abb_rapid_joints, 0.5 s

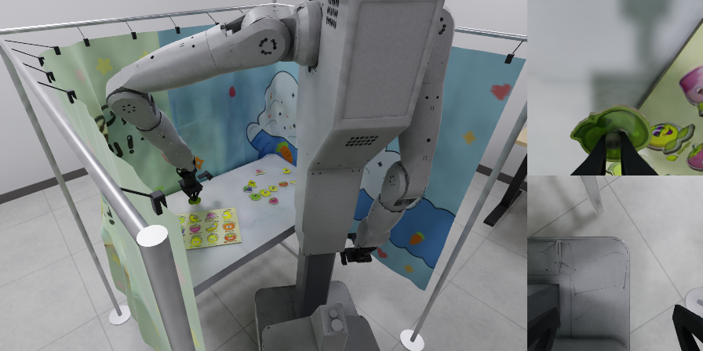R joints 22 0 0 39 0 6 0, 85 -210 -210, 39 0 -92, 0 -100 0, 89. L joints 15 72 -74 -85 28 23 15, 290 504 70, 9 -3 -100, -83 -55 -6, 11. Torso joints -52. Base. Head 17 69. Camera -868 325 968, 82 -10 -56, -12 -99 0
T_ROB_R: MoveAbsJ [22.0,0.3,0.4,38.9,-0.4,5.9,-0.3], vmax, fine, tool0;
T_ROB_R: g_MoveTo 88.9;
T_ROB_L: MoveAbsJ [15.0,72.0,-74.4,-85.4,28.5,23.4,15.4], vmax, fine, tool0;
T_ROB_L: g_MoveTo 11.4;
Set_torso [-51.9];
Set_base [0.0,0.0,0.0];
Set_head [17.3,69.0];

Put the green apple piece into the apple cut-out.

T_ROB_L: MoveAbsJ [12.0,73.8,-73.3,-82.3,34.6,18.9,12.5], vmax, fine, tool0;
T_ROB_L: g_MoveTo 0.0;
Set_base [-0.3,0.1,0.0];
Set_head [17.3,69.1];
